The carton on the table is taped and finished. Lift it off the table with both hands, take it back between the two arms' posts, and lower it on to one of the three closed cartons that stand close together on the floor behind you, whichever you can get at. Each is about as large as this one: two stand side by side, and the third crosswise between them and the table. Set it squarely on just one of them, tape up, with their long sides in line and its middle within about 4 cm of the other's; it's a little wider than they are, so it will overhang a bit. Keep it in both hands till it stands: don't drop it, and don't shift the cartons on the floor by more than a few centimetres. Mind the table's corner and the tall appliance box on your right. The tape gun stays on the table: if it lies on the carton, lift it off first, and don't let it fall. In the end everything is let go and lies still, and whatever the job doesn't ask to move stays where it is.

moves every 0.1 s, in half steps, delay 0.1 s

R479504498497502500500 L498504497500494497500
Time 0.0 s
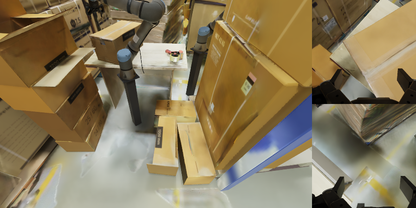C546 R594584739475589538583500556088 L368582596474588540585501553088

R457510494496506501500 L497506495501488494500
R414518490492512499500 L493512487500478490500
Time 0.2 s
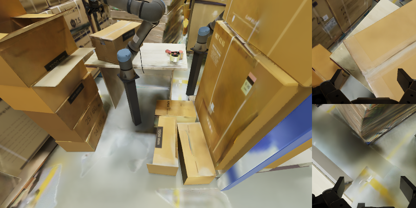C546 R591585739475590537584501555088 L367583595474588539583499556088

R389522486489514498500 L491516484500472486500
R361528484484518499500 L490522480502464482500
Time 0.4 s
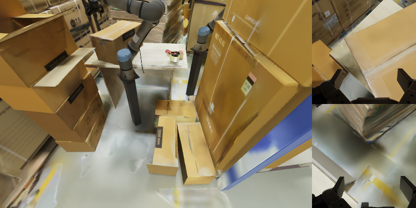C546 R581587737477591535586502551088 L367584594475589537578496562088

R352532483483520500500 L490524480502460479500
R347534482483522500500 L490524480502456479500
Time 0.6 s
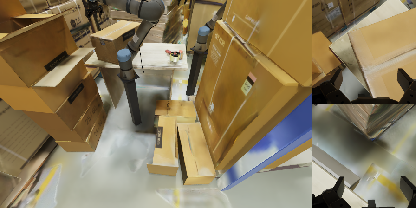C546 R568590736479593531589504545088 L366586592476591535569491572088

R347532482484520499500 L490526480500456480500
R346530480483522500500 L489526481500456480500
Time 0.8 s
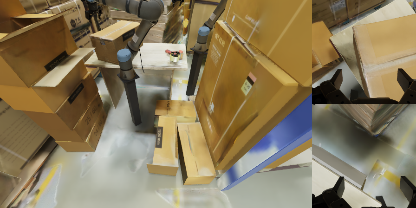C546 R554593734482594527592506539088 L365589590477592531558487581088

R344530481482522498500 L490528480501454477500
R344532481480524500500 L490528480503452476500
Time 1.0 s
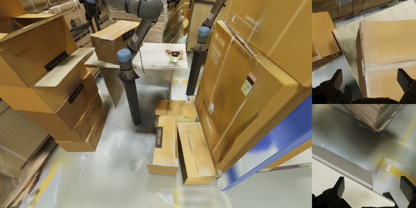C546 R540596732484596523594508532088 L364591589480594529545483588088

R346534480479524498500 L490526480503450476500
R347534479479526498500 L490528483503450476500
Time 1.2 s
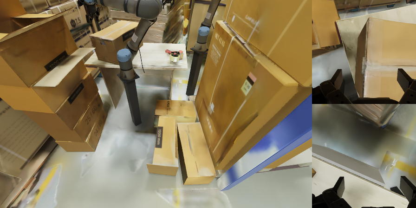C546 R526599731486597518597509524088 L363593587482595526529479593088

R346532480479526498500 L490530483501448474500
R346534480479526498500 L490530483501446474500
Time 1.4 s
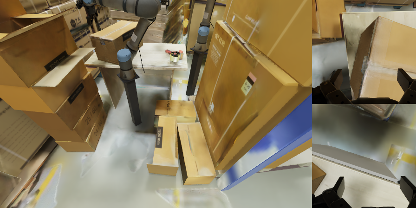C546 R512602729488599512598510516088 L362596585486596524512477597088

R346534480477528499500 L493532483502444472500
R346534480474530499500 L494532485502440472500
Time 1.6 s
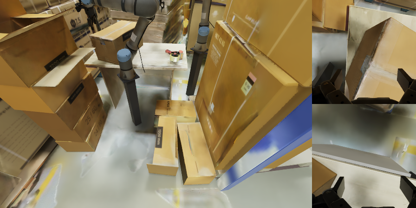C546 R498605727489599506599510507088 L361599584490597523493477597088

R346534480474532499500 L494534485502436469500
R347534479473532497500 L493536487501434467500
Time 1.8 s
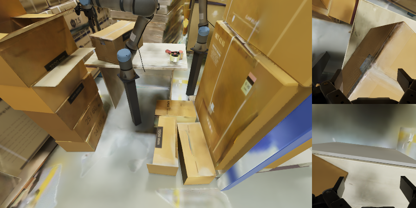C546 R484608725490599499599510496088 L361602582495597522472478593088

R350534479473532497500 L493540487503432466500
R358530481472534498500 L496540491503430466500
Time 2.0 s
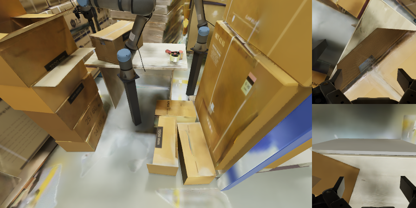C546 R470611724491599492598508485088 L360606581501598522450482585088

R367530482472534498500 L497540492503428466500
R386526485472534498500 L499538496501434467500
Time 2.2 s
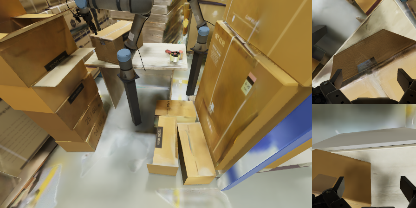C546 R461613722490598486597506476088 L360608580504597523435485575088

R400524488474530499500 L500534497502440469500
R431516490482524498500 L502526499502456479500
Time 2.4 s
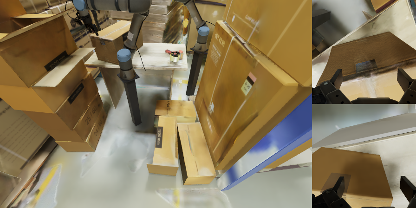C546 R448616721488596476593502464088 L360613580511596525417495556088

R451512493487516499500 L500518500501466484500
R479506498494508499500 L500510500500484493500
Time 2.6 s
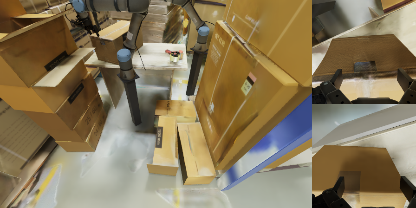C546 R443617720487595473591500458088 L360615580513595527411499546088

R490504500 L498502501500492497500
L500500500
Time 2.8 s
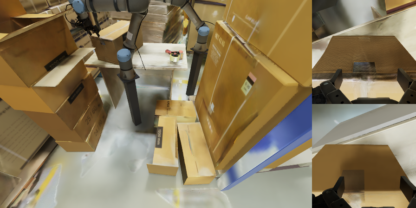C546 R442618720487595472590500457088 L360615580513595527410500543088

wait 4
R492512503 L500518500
R485526506 L501536502
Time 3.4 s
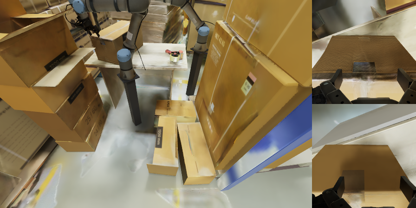C546 R442618720487595472590500457088 L360616580513595528410500543088

R469552508 L505564507500502500500
R460568509500502500500 L507580510
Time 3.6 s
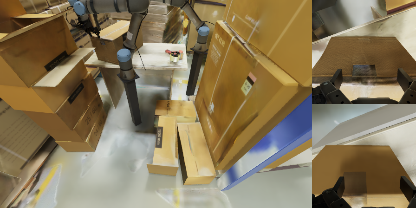C546 R440622720487595472590500457088 L360620580513595528410500543088

R452572502 L511580519
R453562492 L515568524502502499500
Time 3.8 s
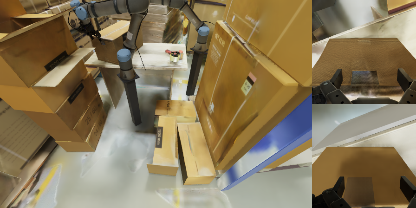C546 R435629721487595472590500456088 L361629581513595528410500544088

R459542480 L516544533
R464528474 L517530534
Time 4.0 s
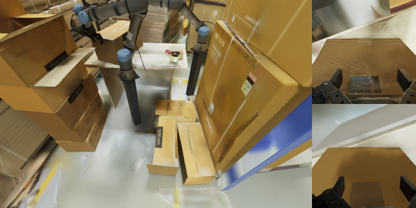C546 R431634720487595472590500456088 L363633584514595528410500545088

R475512471 L516512533
R479506474 L515506528
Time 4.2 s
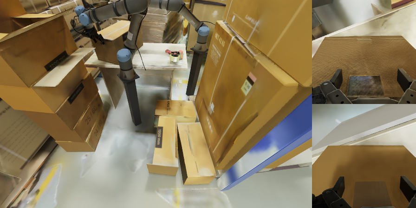C546 R429635717487595472590500456088 L364635587514595528410500545088

R488502479 L512502523
R488500484 L510502520
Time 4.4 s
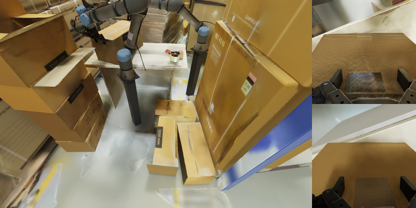C546 R427635715487595472590500456088 L365635590514595528410500545088

R496500491 L505502511
R497500492 L503502505
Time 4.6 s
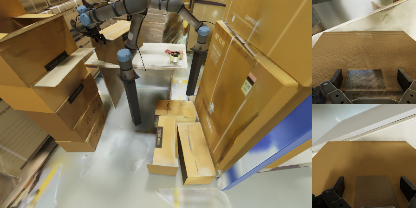C546 R427635714487595473590500456088 L366635591513595528410499544088

R497494492 L501494502
R498486494 L501486502
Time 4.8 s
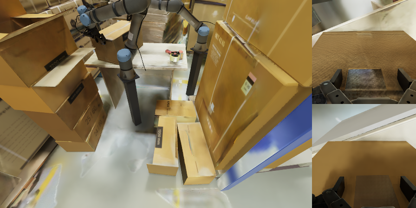C546 R427635714487595473590500456088 L366635591513595528410500544088

R507464493 L511466502
R515450494 L518450502
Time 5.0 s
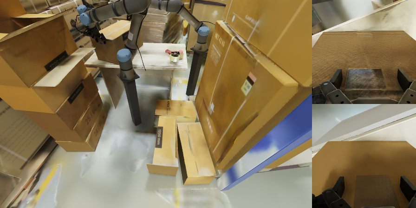C546 R427634714487595473590499456088 L366633591514595528410500544088

R534440493 L537442500
R546438492 L549444499
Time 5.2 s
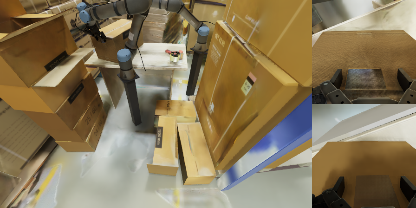C546 R430629714487595473590499456088 L368628591514595528410500544088

R535460494 L537464500
R514478495 L517482503
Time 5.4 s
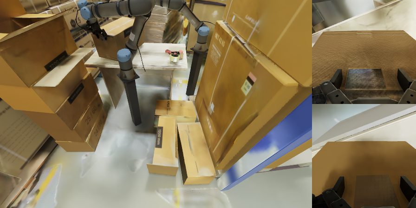C546 R434624714487595473590499456088 L373623590514595528410500544088

R498494497 L501498504
R499496496
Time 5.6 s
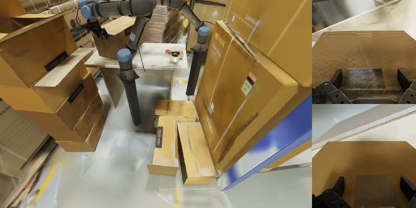C546 R434624714487595473590499456088 L373623590514595528410500544088

R498494497
R497496495
R497494495
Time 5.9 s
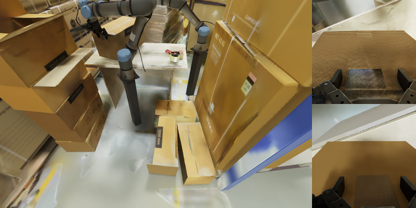C546 R434624714487595473590500456088 L373623590514595528410500544088

R499498496
R499498496
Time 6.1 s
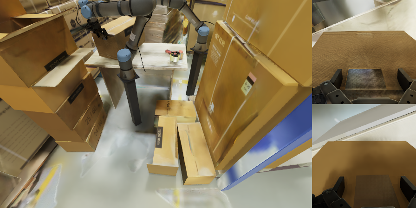C546 R434624714487595473590500456088 L373623590514595528410500544088

R499498496
R498496494
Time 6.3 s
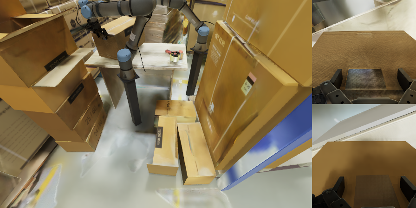C546 R434624714487595473590499456088 L373623590514595528410500544088

R498496494
R497494495
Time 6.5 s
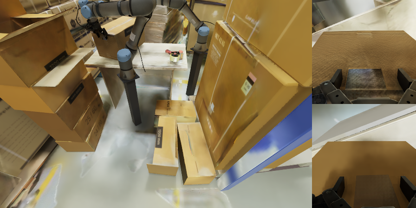C546 R434625714487595473590499456088 L373623590514595528410500544088

R497492495
R498492494
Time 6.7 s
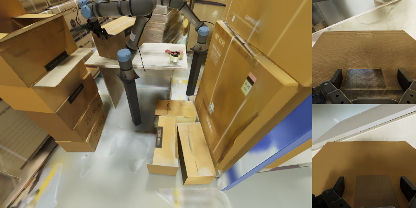C546 R434624714487595473590500456088 L373623590514595528410500544088

R499498496
R499498496
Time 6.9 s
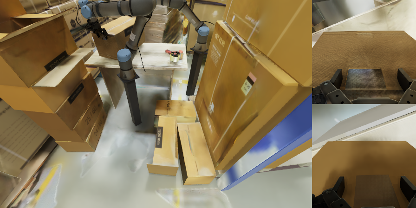C546 R434624714487595473590499456088 L373623590514595528410500544088

R497494495
R498496494
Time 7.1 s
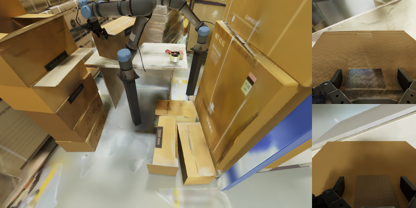C546 R434624714487595473590500456088 L373623590514595528410500544088

R498496494
R499498496
R498492494
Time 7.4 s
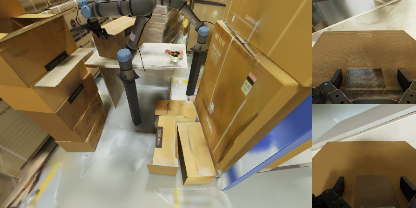C546 R434624714487595473590499456088 L373623590514595528410500544088

R498492494
R514488500 L519494509
R531484505 L535490514
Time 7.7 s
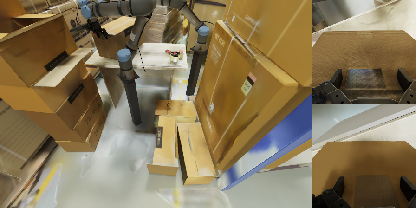C546 R434624714487595473590499456088 L373623590514595528410500544088

R560476516 L568482523
R577470521 L585476525
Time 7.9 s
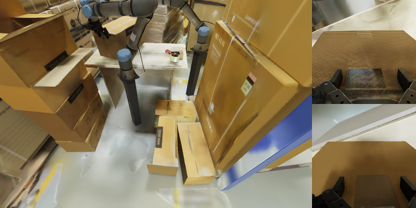C546 R439623715488595473590499456088 L378622592513595528410500544088

R605464526 L615470531500498500500
R617460527 L630468530
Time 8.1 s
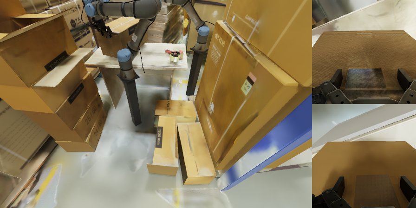C546 R448621718487595473590499456088 L387619594513595528410500544088

R629460526498498501500 L643468528
R628460521 L644468522500498497500
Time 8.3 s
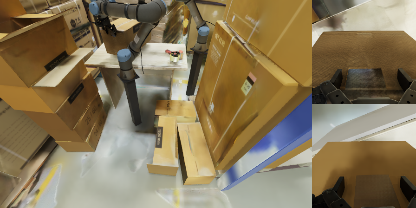C546 R460617721488595473590499456088 L400616597513595528410500543088

R628464517498496501500 L646468518
R628466514500496503500 L647470513502496499500
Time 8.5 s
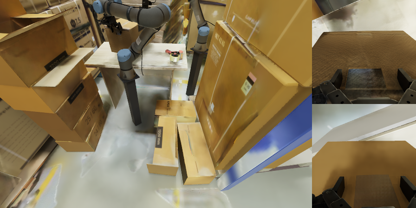C546 R472614723488595472590499457088 L413614599513595527410501543088

R627468505500494503500 L648472504501496502500
R625470499500494503500 L646474498
